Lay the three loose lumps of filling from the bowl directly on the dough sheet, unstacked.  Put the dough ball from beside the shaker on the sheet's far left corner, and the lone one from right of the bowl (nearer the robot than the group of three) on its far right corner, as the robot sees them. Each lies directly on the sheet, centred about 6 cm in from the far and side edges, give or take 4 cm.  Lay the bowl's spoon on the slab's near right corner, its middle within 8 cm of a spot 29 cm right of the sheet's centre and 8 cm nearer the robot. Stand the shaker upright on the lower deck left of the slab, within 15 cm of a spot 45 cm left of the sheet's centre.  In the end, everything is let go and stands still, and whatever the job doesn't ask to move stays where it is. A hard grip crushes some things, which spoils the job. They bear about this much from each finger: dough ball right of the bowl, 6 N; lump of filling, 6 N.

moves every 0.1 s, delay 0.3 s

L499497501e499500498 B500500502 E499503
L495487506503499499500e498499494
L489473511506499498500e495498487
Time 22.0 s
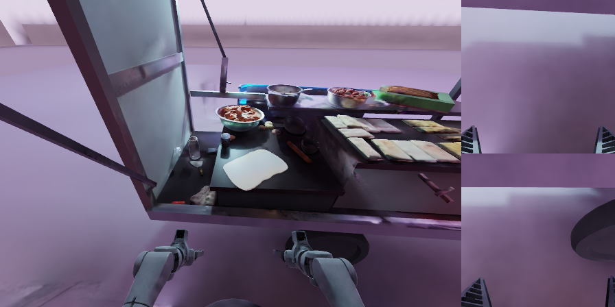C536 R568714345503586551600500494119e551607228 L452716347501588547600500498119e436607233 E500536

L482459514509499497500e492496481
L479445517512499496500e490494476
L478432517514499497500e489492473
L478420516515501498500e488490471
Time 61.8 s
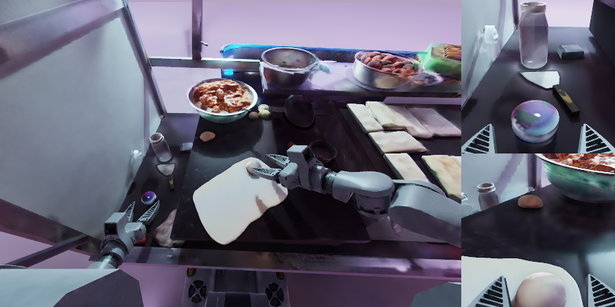C551 R527631347441552562573500569079e624570224 L412671322495547588600501505087e439580182 E500550

hold
hold
hold
hold
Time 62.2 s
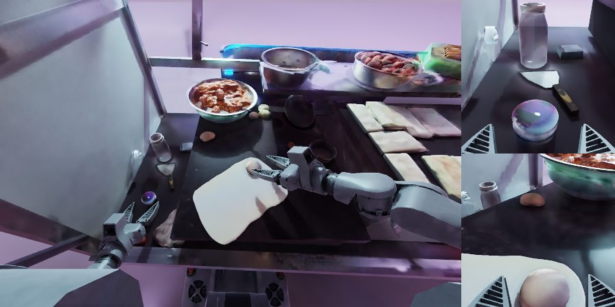C551 R527631346441552561572501569079e624569223 L412670322495547588600501505087e438579182 E500550

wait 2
L499495503e499499500
L498481512501500500500e495497499
L499464523502500501500e489495497
L505450530503502501500e484492497
L514441531503503501500e482491496
L521440528502504500500e482490496
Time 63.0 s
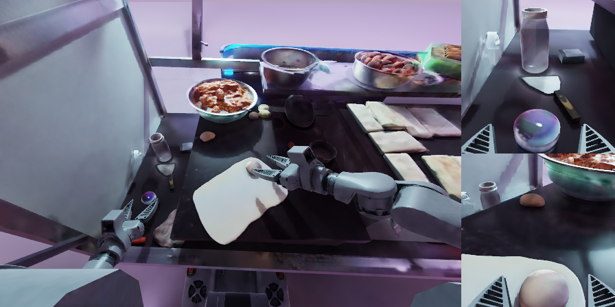C551 R527631346441552561572501569079e624569223 L411666325495547588600501505087e437578181 E500550

L527445523502505500500e483490497
L526456516501505500500e486492498
L520473508500504500500e491495499
L509489503e496497499
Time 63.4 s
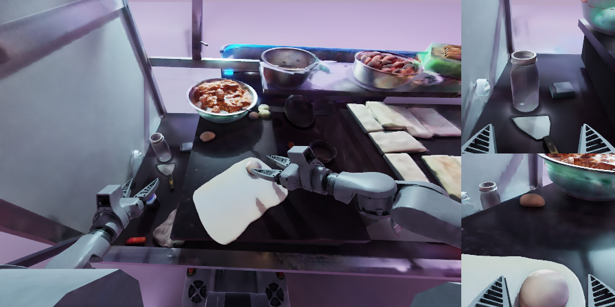C551 R527631346441552561572501569079e624569223 L417643336498543590600501502087e431575180 E500550

L502498500
hold
hold
hold
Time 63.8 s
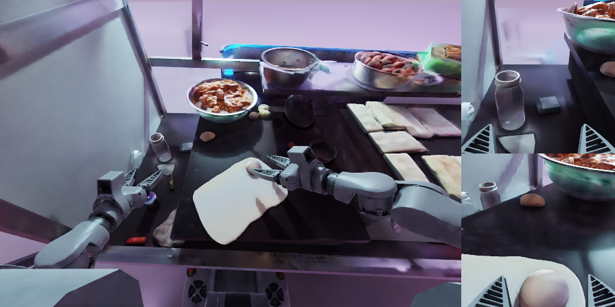C551 R527631346441552561572501569079e624569223 L424634339502543590600500498087e428574180 E500550

hold
L503500505e500504503
L514503516500502498500e497513513
L527507530500505497500e493525526
L539508544499508496500e489534540
L548506554498510496500e487539553
L552501560498511498500e485538564
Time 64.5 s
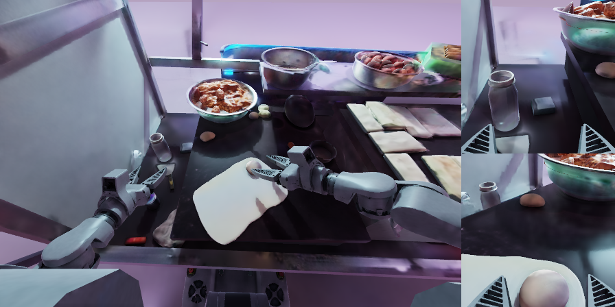C551 R527631346441552561572501569079e624569223 L430635344506543590600498495087e426578186 E500550

L552496561498512500500e485533571
L547491559498512502500e485526575
L540487555498511505500e486518574
L530485548498510506500e487510569
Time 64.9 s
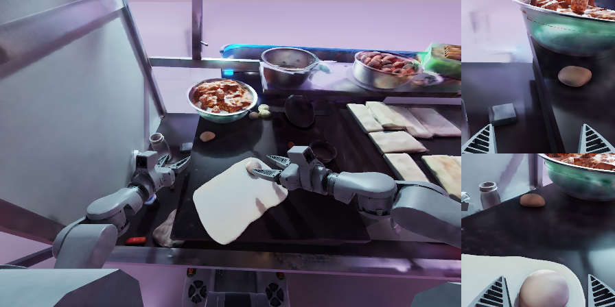C551 R527631346441552561572501569079e624569223 L449639361519546586598492482087e423590204 E500550

L520485540499508506500e489504560
L511488530499505506500e491500545
L505492519499503504500e495499529
L499495510e497499513
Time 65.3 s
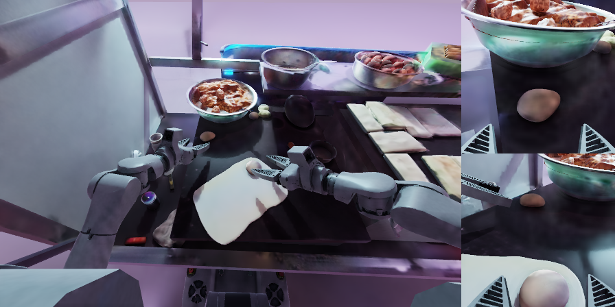C551 R527631346441552561572501569079e624569223 L466636379530551581594496467087e418597230 E500550

L498499503
hold
hold
hold
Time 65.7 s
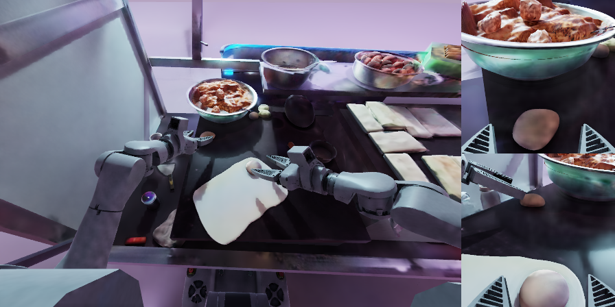C551 R527631346441552561572501569079e624570223 L468633386531553579593500464087e417597241 E500550

R501500503e499502502
R505500512501499499500e497506505
R512499525503499498500e493513509
R517499537504499497500e489519514
R520497546504499497500e485524521
R521494554504499497500e482526530
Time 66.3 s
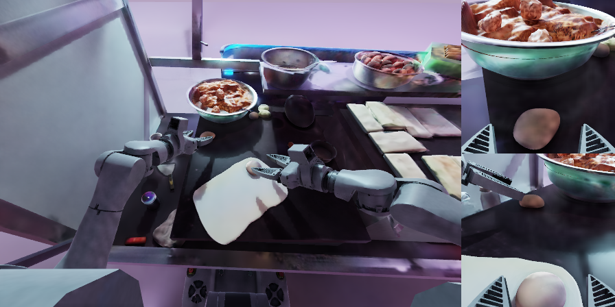C551 R529631350440552561571499570079e623572226 L468633386531553579593500464087e416597241 E500550

R520491559504498497500e478527538
R516488561503498497500e475526546
R510484560501498499500e472522553
R502479557499497500500e470516558
